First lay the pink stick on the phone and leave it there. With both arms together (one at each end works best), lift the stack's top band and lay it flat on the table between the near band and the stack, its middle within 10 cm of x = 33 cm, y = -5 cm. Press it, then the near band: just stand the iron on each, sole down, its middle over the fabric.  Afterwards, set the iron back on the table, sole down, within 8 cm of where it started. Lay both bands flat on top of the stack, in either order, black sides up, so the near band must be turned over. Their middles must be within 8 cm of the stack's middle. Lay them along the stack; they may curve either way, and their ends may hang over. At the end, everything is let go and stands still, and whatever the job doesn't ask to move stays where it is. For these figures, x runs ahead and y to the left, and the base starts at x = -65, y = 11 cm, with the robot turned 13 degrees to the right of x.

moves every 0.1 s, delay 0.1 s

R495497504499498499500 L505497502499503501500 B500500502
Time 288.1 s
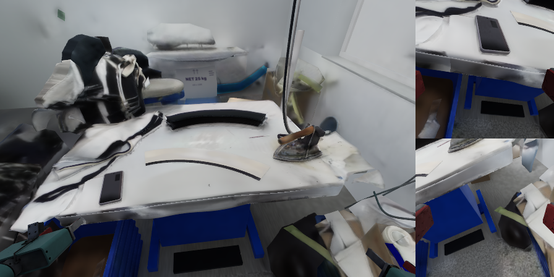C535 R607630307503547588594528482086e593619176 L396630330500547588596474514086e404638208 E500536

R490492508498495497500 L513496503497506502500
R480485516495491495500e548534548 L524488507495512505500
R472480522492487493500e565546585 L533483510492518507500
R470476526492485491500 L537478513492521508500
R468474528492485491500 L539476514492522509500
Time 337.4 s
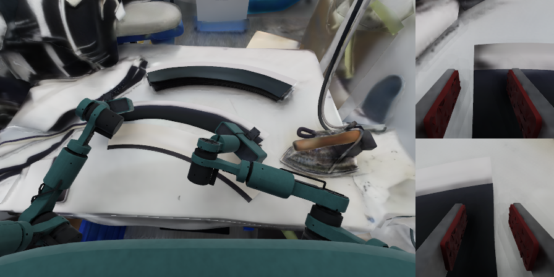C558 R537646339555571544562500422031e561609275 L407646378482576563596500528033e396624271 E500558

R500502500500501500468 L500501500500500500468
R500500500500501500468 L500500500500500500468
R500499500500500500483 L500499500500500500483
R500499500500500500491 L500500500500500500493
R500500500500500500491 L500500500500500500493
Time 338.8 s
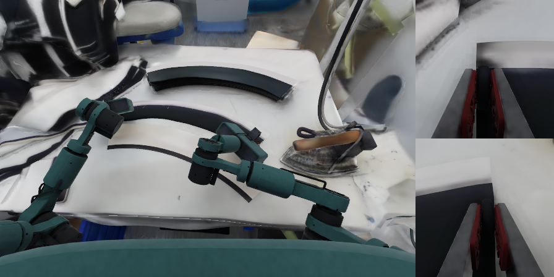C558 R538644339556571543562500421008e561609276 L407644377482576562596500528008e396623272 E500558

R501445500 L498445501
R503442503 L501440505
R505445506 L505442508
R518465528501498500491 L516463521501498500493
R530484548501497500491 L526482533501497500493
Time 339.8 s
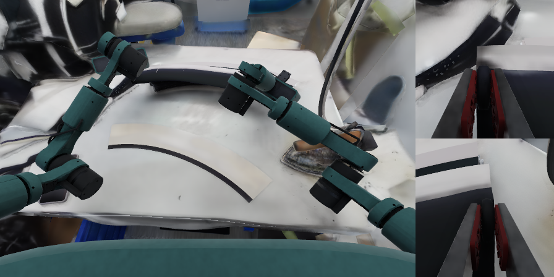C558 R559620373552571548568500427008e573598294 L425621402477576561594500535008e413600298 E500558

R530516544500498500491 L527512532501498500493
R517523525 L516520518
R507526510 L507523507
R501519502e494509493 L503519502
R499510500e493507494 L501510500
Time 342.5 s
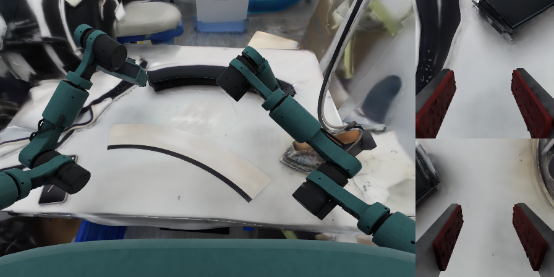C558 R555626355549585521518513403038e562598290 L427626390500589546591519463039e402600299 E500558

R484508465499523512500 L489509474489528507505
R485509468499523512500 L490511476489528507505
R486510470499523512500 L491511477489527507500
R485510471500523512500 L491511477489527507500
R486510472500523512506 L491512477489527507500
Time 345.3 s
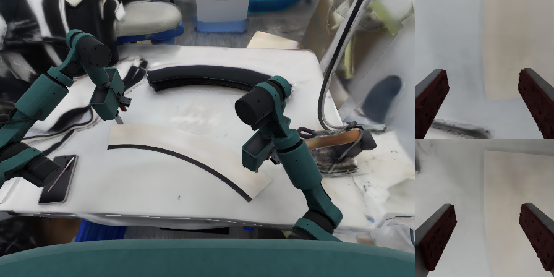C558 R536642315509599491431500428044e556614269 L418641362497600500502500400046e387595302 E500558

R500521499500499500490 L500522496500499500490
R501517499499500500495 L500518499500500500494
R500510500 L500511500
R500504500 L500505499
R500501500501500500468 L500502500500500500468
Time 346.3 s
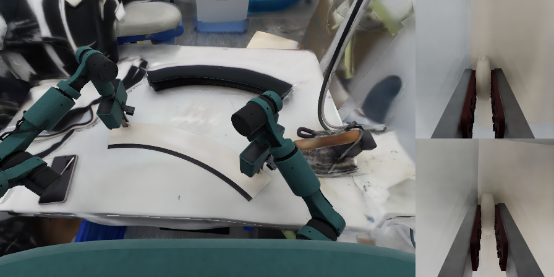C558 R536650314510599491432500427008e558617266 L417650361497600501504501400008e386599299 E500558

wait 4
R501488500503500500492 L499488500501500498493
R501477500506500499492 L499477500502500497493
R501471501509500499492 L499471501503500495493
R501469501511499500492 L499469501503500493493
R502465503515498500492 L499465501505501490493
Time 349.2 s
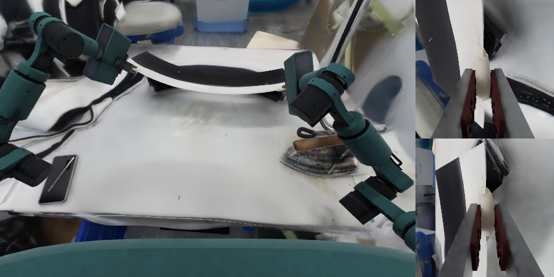C558 R559614373506574567517565426008e597609289 L433613398527578556452561437008e384593302 E500558

R520504545e503490510 L519503539505499497493
R518505539e500492507 L517504535503499498493
R515506533500499500492 L515505530
R511511526 L511509524501500499493
R510516520500500501492 L509514519500500498493
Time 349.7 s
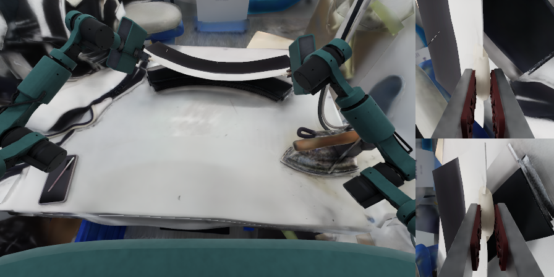C558 R567617391505574567518565426008e599605293 L440617414528575560454565440008e393587307 E500558

R507520513500500502492 L506519513
R505521509500500502492e497509493 L506518509499500498493
R502519504500500502492e495510492 L503517504499500497493
R500516501 L501514501
R500513500500500502492 L500512500499500498493
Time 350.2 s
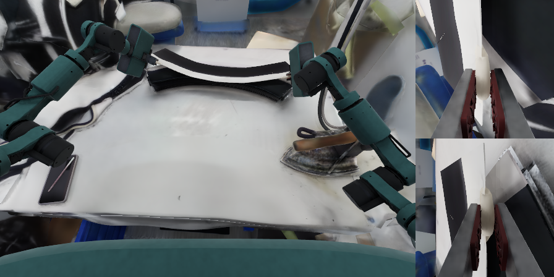C558 R570626396503574567516566426008e600607291 L444625419531574559457566439008e398584308 E500558

R500512500 L500512500
R500507500 L500506500
R500502500 L500502500
hold
hold
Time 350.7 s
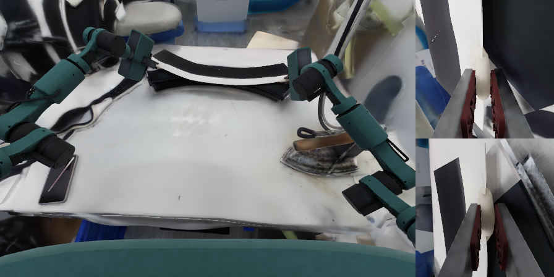C558 R570630396501574567515566426008e600609290 L443629420532575558457566439008e398585308 E500558

hold
hold
R501500500500500501514 L500500500500500500514
R500500500500500501512 L500500500500500500513
R500500500500500500505 L500500500500500500506
hold
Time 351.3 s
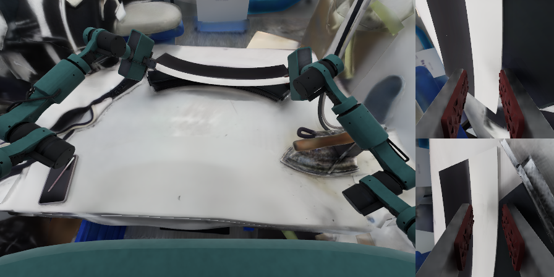C558 R570630397501574567515566426020e600609290 L443629420532575558457566439021e398585308 E500558

hold
hold
hold
R500495497 L498496497
R500491494 L497491495
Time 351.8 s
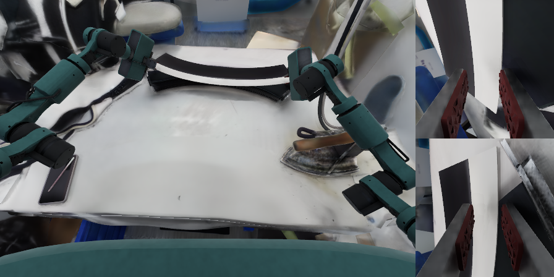C558 R570630396501574567515566427020e600609289 L443629419532574559457567439021e398585308 E500558

R498483486 L493483488
R496475480 L489477482
R487475471500500500513 L483477472500500500513
R479477464500500500513 L480479463500500500513
R476479462500500500517 L478483460499500500516
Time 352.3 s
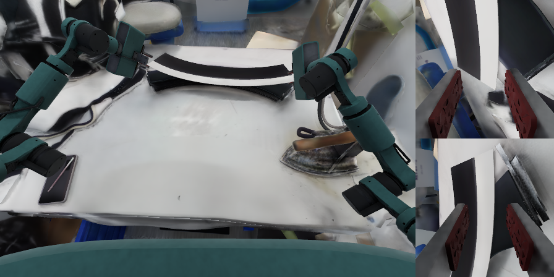C558 R567619386502574567514566426030e599610289 L439617409533574559458567439032e390591304 E500558

R475479463500500500512e477505495 L478483461499500500512
R481485473500499500509e479504496 L483487471500500500509
R487491482 L489492481500500501505
R495496492 L495497491
R499499498 L499500498
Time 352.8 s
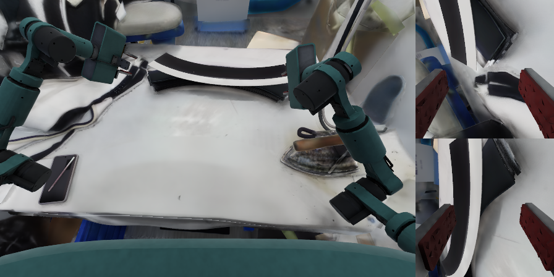C558 R557611371501574567515566426049e591612287 L430610394532574559457567439050e379597298 E500558

hold
hold
hold
hold
hold
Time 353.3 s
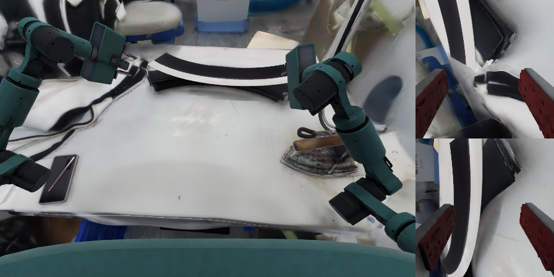C558 R557611371501574567515566426049e591612287 L430610394532574558457567439050e379597298 E500558

hold
hold
hold
hold
hold
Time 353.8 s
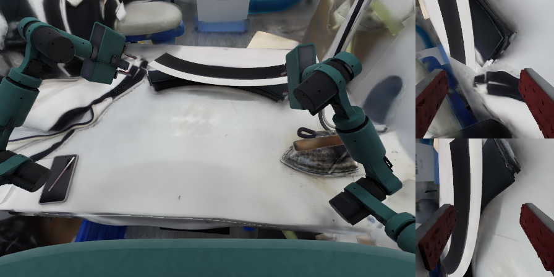C558 R557611371501574567515566426049e591612287 L430610394532574558457567439050e379597298 E500558

hold
hold
hold
hold
hold
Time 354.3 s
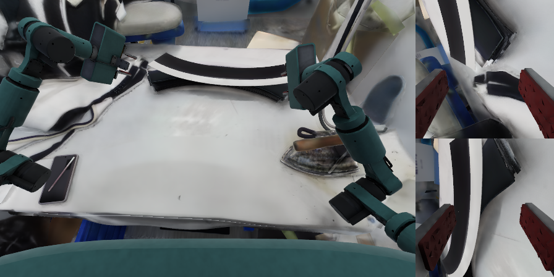C558 R557611371501574567515566426049e591612287 L430610394532574558457567439050e379597298 E500558

done
